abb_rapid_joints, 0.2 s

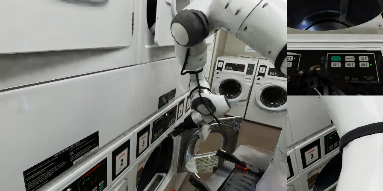R joints 5 59 -37 -120 132 121 -147, 517 -259 992, 69 13 -71, -19 98 -1, 79. Camera 30 525 1505, 64 -70 -32, -72 -69 6
MoveAbsJ [5.0,59.4,-36.6,-120.4,132.4,120.6,-146.5], vmax, fine, tool0;
g_MoveTo 79.4;

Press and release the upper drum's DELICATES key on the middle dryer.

MoveAbsJ [5.8,57.5,-37.5,-124.7,132.0,118.5,-148.7], vmax, fine, tool0;
g_MoveTo 82.8;
